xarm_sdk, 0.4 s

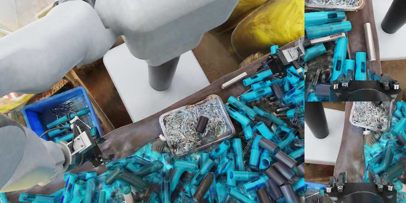R 227 -330 130, 9 36 -93, 99 10 14, 51. L 239 290 42, -1 -26 -97, -100 7 -1, 33. Camera 274 -195 973, -15 7 -99, 45 89 0
right.set_servo_cartesian([227.0, -330.1, 129.5, 171.4, -20.1, 98.8])
right.set_gripper_position(497)
left.set_servo_cartesian([238.5, 289.9, 41.7, -179.3, -15.0, -94.2])
left.set_gripper_position(321)

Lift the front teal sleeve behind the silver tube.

right.set_servo_cartesian([227.0, -330.0, 129.5, 171.4, -20.1, 98.8])
right.set_gripper_position(505)
left.set_servo_cartesian([235.4, 289.8, 37.6, -179.8, -14.7, -94.1])
